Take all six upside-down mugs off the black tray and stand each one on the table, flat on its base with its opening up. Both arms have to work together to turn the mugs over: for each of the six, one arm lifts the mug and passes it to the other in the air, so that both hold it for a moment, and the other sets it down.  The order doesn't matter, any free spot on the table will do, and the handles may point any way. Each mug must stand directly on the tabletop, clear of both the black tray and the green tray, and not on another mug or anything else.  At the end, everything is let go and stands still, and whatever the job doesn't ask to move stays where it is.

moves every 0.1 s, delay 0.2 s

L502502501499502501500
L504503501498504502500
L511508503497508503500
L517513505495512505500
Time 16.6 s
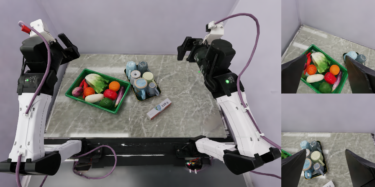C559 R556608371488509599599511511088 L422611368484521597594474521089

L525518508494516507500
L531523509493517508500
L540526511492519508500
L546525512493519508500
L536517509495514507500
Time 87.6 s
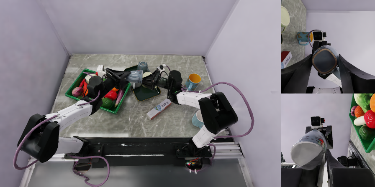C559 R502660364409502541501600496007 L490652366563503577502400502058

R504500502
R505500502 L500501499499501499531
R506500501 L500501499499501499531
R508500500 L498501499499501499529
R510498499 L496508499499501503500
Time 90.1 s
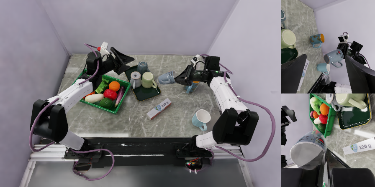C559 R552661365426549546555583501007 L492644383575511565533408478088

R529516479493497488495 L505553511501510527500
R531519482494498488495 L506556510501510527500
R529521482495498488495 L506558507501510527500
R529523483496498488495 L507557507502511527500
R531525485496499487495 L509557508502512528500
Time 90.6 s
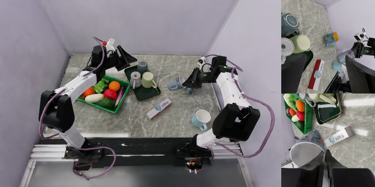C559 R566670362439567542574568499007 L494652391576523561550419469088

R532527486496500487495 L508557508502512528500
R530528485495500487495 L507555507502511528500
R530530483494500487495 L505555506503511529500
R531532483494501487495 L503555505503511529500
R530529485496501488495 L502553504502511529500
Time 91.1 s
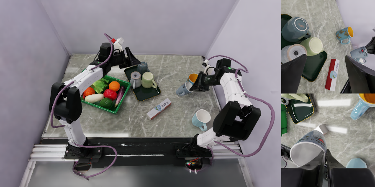C559 R581679360456580541588547501007 L498661397575534556561433458088

R532529487497501486495 L501553502502511530500
R533528488498501485495 L500554501502511531500
R528524490498501487495 L498551497502511529500
R528524490498502485495 L496551495502512530500
R525523491498502485495 L494550493501512530500
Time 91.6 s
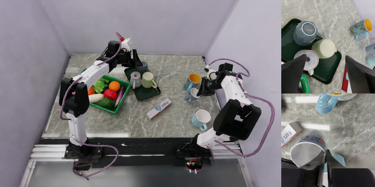C559 R596690357478590539597523502006 L502670403571546554571454446088

R520521492499502487495 L493545493501511528500
R516518492499502489495 L493545490501511529500
R513515493500503492495 L491544487501511529500
R510513494500503494495 L491542487500511528500
R505511494500503498495 L491539486499510524500
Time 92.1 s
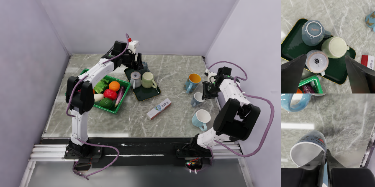C559 R604697356495593537600504503006 L503675405565555553574472438088

R501510494500503501495 L490537487498510524500
R499511494500503503495 L489537486498510524500
R498513493500503504495 L490537487499510524500
R496512492499503505495 L491536485497509521500
R495513492499503506495 L491535485496508519500
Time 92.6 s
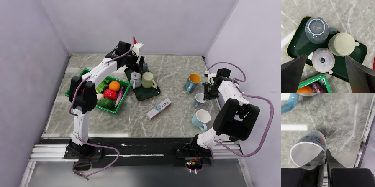C559 R608699356502592538600496504006 L502679406559562553573488433088

R494513493499503506495 L491534486495507517500
R493512492500504506495 L490533486495506515500
R493511492499504506495 L491532486495506513500
R492508492499504506495 L492530485494506512500
R493506493500504505495 L493530485494506512500
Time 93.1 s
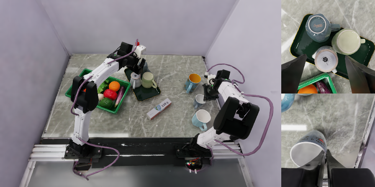C559 R609702356502593538600496504006 L502681406555565553572496431088

R493505493500504506495 L493530485494506512500
R492505492499504506495 L493530485494506512500
R493504493499503505495 L493530485494506511500
R493502494499503505495 L493529485494505511500
R493502494499502504495 L493525486494504509500
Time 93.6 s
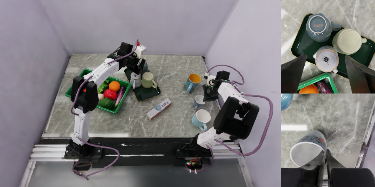C559 R609703356502593538600497503006 L502683405554566552571498429088

R493502495499501504495 L493519488494503507500
R494501496 L494513491495501504500
R495501496 L496508494497500502500
R495501496 L498504497
R496501496
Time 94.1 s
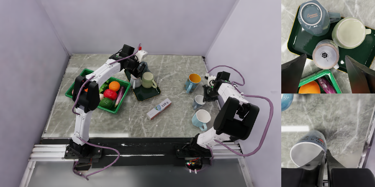C559 R608704355501592538600498501006 L501688402551572547568500427088

R496501496 L500496501
R497501497 L501494502
R499501497 L501494502
R500501498 L501494502
L501494502
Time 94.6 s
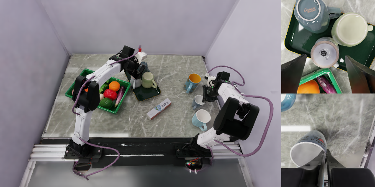C559 R607704355499592538600501501006 L500690401550574545568499427088

L501494502
L501494502
L501495502
L501495502
L501495502
L501495502
L500496501
L500496501
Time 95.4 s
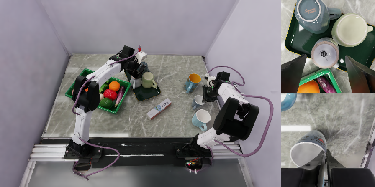C559 R607704355499592538600501501006 L500690401550573546568499427088

R501500499500500499525 L500499501
R501500499500500499525 L500502500
R501500499500500499522 L499509500
R503497505 L499517499
R505491509504500497506 L498523499
R505488509504500497506 L499526500
